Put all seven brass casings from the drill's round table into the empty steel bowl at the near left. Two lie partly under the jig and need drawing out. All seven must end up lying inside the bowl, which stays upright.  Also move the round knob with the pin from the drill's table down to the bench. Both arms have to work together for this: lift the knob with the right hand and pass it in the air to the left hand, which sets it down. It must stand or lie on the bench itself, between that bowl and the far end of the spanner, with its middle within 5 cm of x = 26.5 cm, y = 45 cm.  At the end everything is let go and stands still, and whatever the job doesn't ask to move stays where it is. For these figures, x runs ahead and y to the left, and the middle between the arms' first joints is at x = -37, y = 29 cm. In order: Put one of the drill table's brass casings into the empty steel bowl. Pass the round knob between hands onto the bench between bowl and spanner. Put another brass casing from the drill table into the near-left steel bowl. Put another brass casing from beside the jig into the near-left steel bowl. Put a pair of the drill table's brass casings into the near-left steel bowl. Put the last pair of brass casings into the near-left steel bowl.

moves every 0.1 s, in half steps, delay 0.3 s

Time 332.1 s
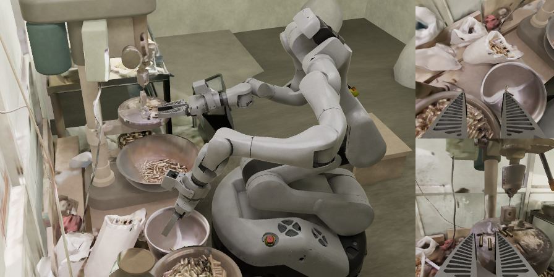C535 R453753670402518495494498600041e606766715 L468794550457589517537500593078e575687525

R492508499
R494506497
R494508497
R494508497
R498506498500500500495
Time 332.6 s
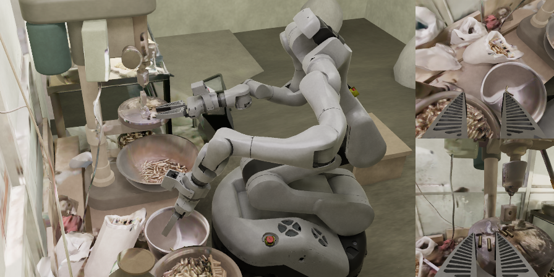C535 R451754670402518495494497600041e605766715 L468794550457589517537500593078e575687525

R500502498500500500495
R500500498500500500495
R500500498500500500495
R500502498500500500495
R500502498500500498495
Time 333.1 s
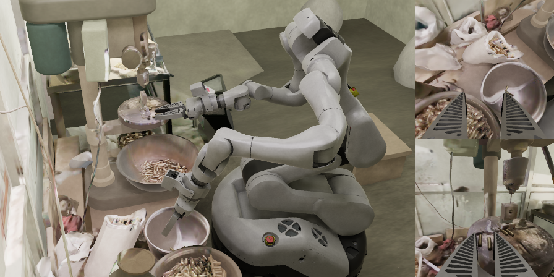C535 R450755670402518495494498600035e605766715 L468794550457589517537500593078e575687525

R500500498500500500495
R502500498500500500495
R502502500500500500495
R502502500500500500495
R500502500500500500495
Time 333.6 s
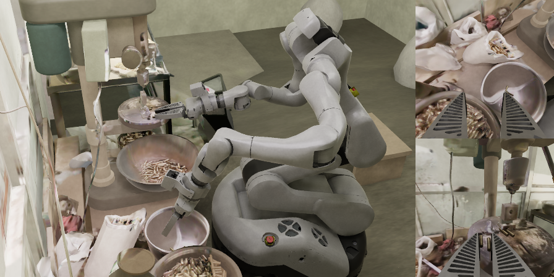C535 R450755670402518495494497600024e605766715 L468794550457589517537500593078e575687525

R500500500500500500495
R500500500500500500495
R500500500500500500495
R500500500500500500495
R500500500500500500507
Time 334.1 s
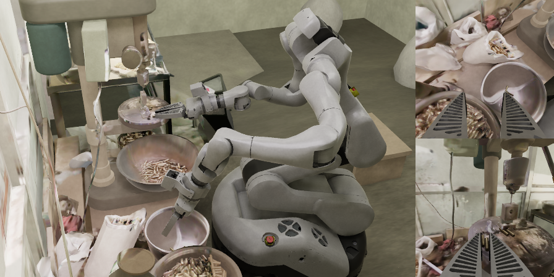C535 R450755670402518495494498600016e605766715 L468794550457589517537500593078e575687525

R510486501
R520472502
R551472515503480490500
R576478529506462482500
R591500518508446479500
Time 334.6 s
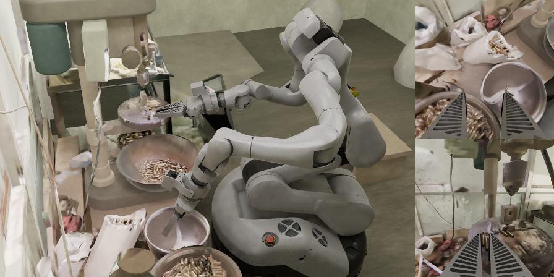C535 R451753670402518495494498600015e606765717 L468794550457589517537500593078e575687525

R594524505508438475500
R580552455512442475500
R565570408514446477500
R536568391513456485500
R521564381511464489500
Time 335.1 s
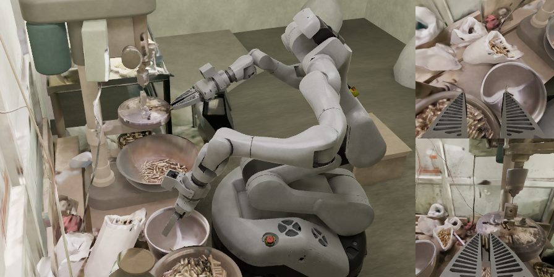C535 R469752674415534459455497589015e608760735 L468794550457589517537500593078e575687525

R511560384511468491500
R504556388511472493500
R498554389511478495500
R494552391511482495500e404514455
R492552387511490495500
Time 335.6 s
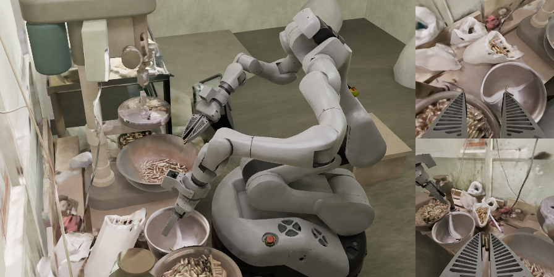C535 R481771643442550436425499567015e589760742 L468794550457589517537500593078e575687525

R491552385511496495500
R491552381511502493500
R491554381513508491500e461512362
R491564381513510489500
R489572382511510489500
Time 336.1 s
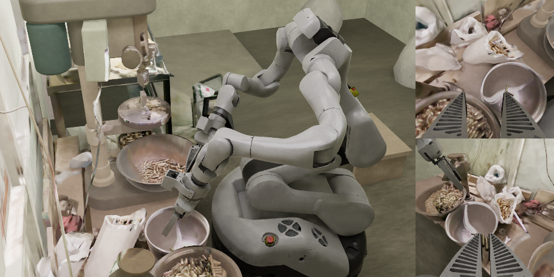C535 R484790613454561436418498557015e571765725 L468794550457589517537500593078e575687525

R477586397513508489500
R472594407513506487500
R459604426513504489500
R456608436513502489500e434442415
R454594450513500489500
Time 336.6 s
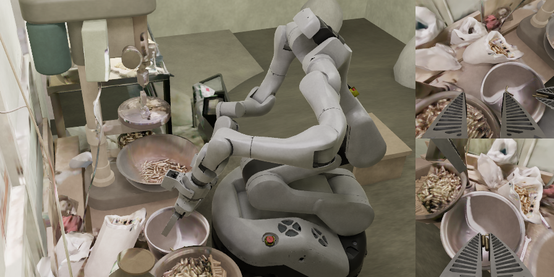C535 R480814585456574449423498563015e564763693 L468794550457589517537500593078e575687525

R458574454509500491500
R469542465507500495500
R478520476
R486506481
R491502489
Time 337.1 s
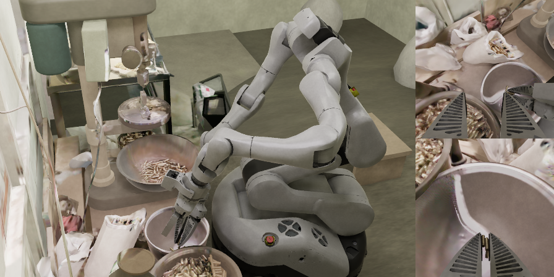C535 R472841573464584459424499564015e552749672 L468794550457589517537500593078e575687525

R495498493500500500517
R496496496500500500517e491488493
R497494494500498500510
R496496498
R501496494
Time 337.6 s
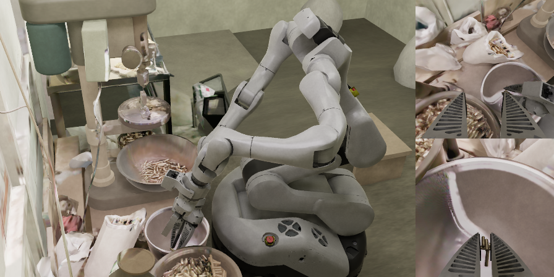C535 R470844570464584460424498564025e549742665 L468794550457589517537500593078e575687525

R503496494
R503498494
hold
hold
hold
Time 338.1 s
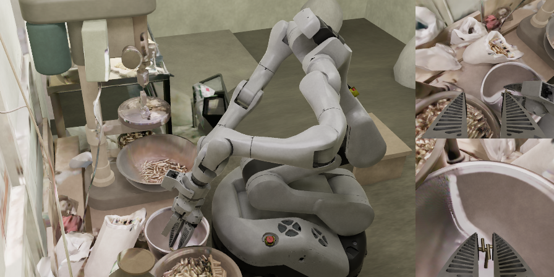C535 R469843570464584460423497564030e549741664 L468794550457589517537500593078e575687525

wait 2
R502492502
R503486506498500502500
R514470521496502504500e510560565
R521456532494502503500
R532430547491500507500
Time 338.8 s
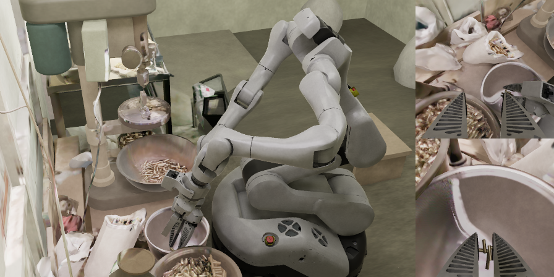C535 R469841569464584459423498563030e549743667 L468794550457589517537500593078e575687525

R537406556489502511500
R542396568487500511513
R543398574487498511513
R530404591487496513506
R525410599487494511500
